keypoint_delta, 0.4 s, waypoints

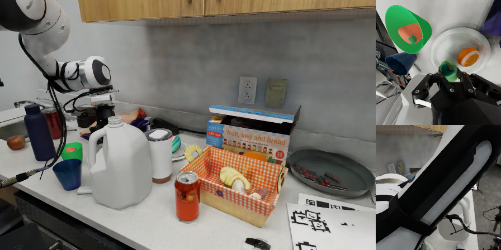R -296 396 735, 15 92 -37, 47 26 84, 49. Camera 448, 0 38 93, 100 1 0

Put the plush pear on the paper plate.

R501501500516509530480490465
